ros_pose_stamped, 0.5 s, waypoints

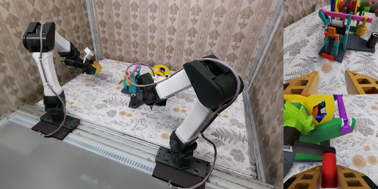R 261 -129 106, 86 0 -51, 1 -100 2, 15. L 331 271 147, 40 -86 -32, -91 -42 2, 34. Camera -405 -304 598, 76 31 -58, 38 -92 0
right_pose: {position: {x: 0.2607, y: -0.1289, z: 0.1065}, orientation: {x: 0.868, y: 0.011, z: 0.497, w: 0.005}}
right_gripper: {position: 0.0153}
left_pose: {position: {x: 0.3313, y: 0.2709, z: 0.1470}, orientation: {x: 0.688, y: -0.430, z: 0.489, w: 0.322}}
left_gripper: {position: 0.0342}

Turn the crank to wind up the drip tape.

right_pose: {position: {x: 0.2639, y: -0.1103, z: 0.0845}, orientation: {x: 0.864, y: -0.001, z: 0.504, w: -0.011}}
right_gripper: {position: 0.0102}
left_pose: {position: {x: 0.3315, y: 0.2714, z: 0.1474}, orientation: {x: 0.688, y: -0.431, z: 0.484, w: 0.325}}
left_gripper: {position: 0.0347}
